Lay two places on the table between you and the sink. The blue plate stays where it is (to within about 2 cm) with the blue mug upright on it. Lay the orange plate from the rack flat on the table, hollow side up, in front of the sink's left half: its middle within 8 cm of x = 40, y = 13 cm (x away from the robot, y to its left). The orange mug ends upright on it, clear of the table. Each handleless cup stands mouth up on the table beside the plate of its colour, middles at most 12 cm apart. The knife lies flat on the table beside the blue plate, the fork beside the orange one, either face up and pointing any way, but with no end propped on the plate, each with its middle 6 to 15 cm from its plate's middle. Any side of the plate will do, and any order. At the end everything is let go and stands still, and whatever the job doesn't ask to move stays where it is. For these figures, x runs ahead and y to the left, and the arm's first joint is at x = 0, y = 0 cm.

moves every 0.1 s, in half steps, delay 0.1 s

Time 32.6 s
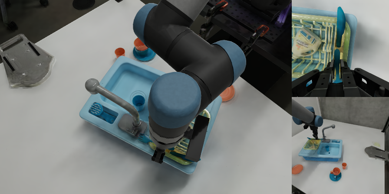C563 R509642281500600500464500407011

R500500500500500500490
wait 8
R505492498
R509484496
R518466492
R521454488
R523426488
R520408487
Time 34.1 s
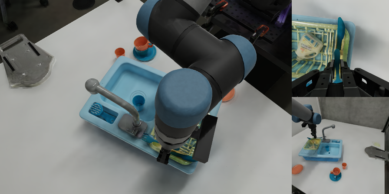C563 R512637280500600501464501407011

R511430491
R503466492
R498492496
R497492497
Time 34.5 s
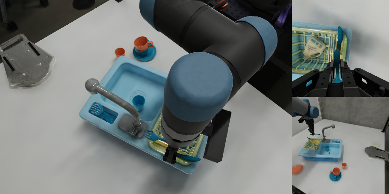C563 R514627278500600501464501407011

R497492499
R497492499
R499494498
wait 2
R508500503498498501490
R536508508498488501490
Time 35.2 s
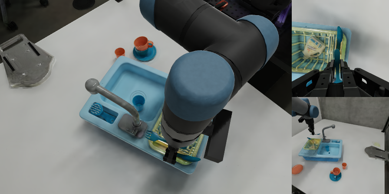C563 R514627278500600500464500407011

R576518519498476501490
R617528531500462500490
R646532549501454502490
R668536563501446502490
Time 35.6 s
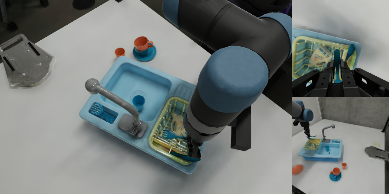C563 R529630283500600500480500402011

R678538581499442503490
R679538593499442503490
R673534603499444503490
R656530604501448502490
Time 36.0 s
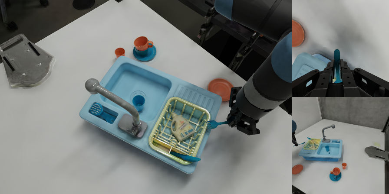C563 R561637298498600499516499401011

R630524595500454500490
R599518579500464500490
R562512551500478500490
R528506523500490500490
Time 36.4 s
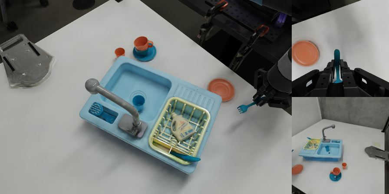C563 R584641314498600499542500409011

R509502505
hold
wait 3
R500514500
R498548496
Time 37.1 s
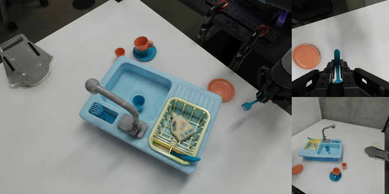C563 R586642316498600498545500411011

R498588495
R500614500
R505610506
R506580508
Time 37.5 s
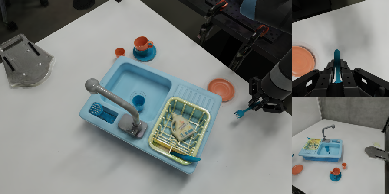C563 R586657315498600498545499411011

R505540506
R502512504
R501504502
hold
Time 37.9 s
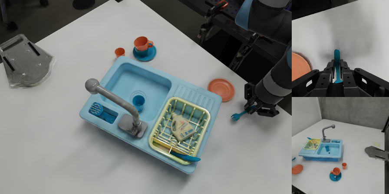C563 R586664316498600498545499411011

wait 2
R500504500
R500506500
R500506500
R500506500
R500506500
R500506500
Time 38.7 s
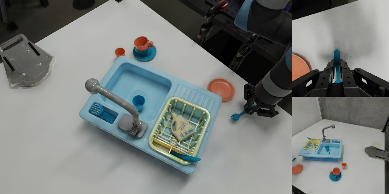C563 R586665316498600499545500411011

R499506498
R499506498
R499506498
R500504500
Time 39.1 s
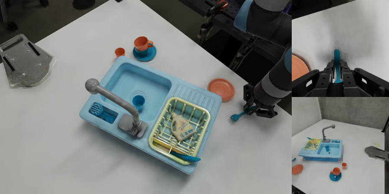C563 R586666316498600499545500411011

R500504500
R500506500
R500508500
R500506500
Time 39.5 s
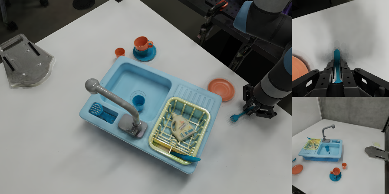C563 R586667316498600499545500411011

R499506498
R499506498
R500506500
R500506500
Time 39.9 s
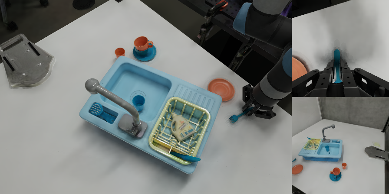C563 R586668316498600499545500411011

R500506500
R500506500
R500506500
R500506500
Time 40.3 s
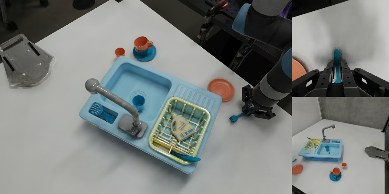C563 R586669316498600498545500411011

R500500500
R500500500
hold
hold
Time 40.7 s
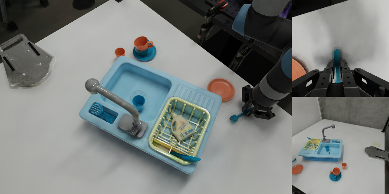C563 R586669316498600498545500411011

hold
hold
R500500500500500500527
R500500500500500500527
R500498500500500500527
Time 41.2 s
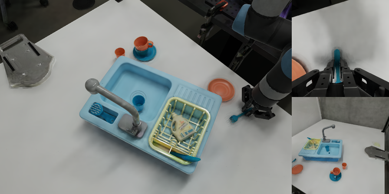C563 R586670316498600499545500411015

R500496500500500500518
R500494500500500500506
R500492500
R500478500
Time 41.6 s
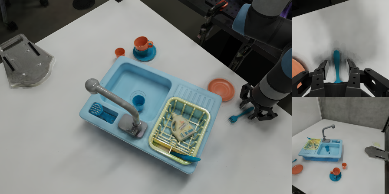C563 R586669316498600499545500411038

R500466500
R500444500
R501432502
R480408485500508500500
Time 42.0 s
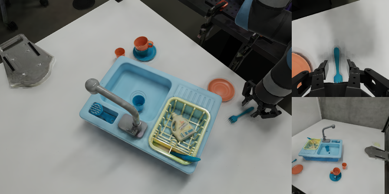C563 R586662316498600499545500411038

R462396469500516500500
R435400448500532500500
R423416440500540500500
R413426433500546500500
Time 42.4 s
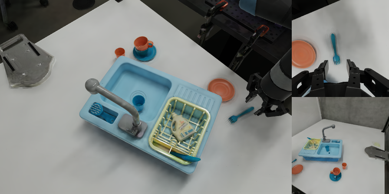C563 R579645309498600499533500406038

R413426433500546500500
R414424435500546500500
R412424434500546500500
R414426435499546498500
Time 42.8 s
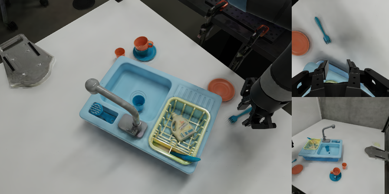C563 R563631297499600500504500400038

R414428435499546498500
R445456461500530500500
R476482485500512500500
hold
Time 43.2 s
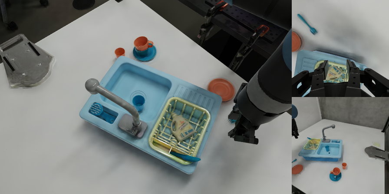C563 R550620287499600499480499402038

hold
R472516477500510500500
R414550431502532499500
R362588393502552499500
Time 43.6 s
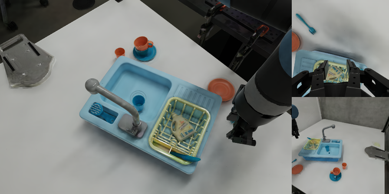C563 R547622284499600499477499403038

R373588406502548499500
R433552453500526500500
R483516490500508500500
hold
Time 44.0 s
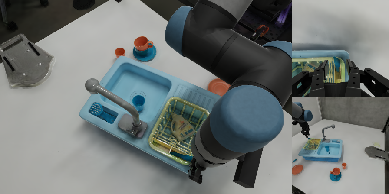C563 R529634270499600500454500411038

hold
hold
R498506501
R498512501
R499516503
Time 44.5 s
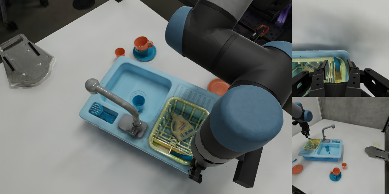C563 R529635270499600500454500411038

R499516503
R501516502
R501516502
R501514502
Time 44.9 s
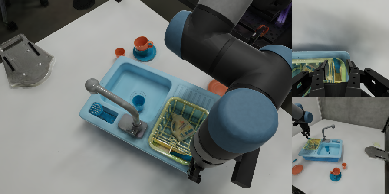C563 R529637270499600500454499411038

R501514502
R501512502
R501512502
R501510502
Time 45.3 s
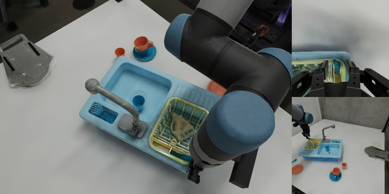C563 R529638270499600500454499411038

R501510502
R502510504
R502510504
R502510504
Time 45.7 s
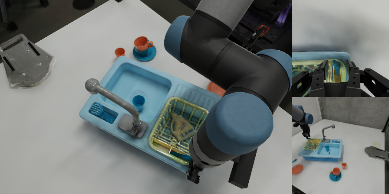C563 R529639270499600500454499411038

R501510502
R501512502
R501512502
R501510502
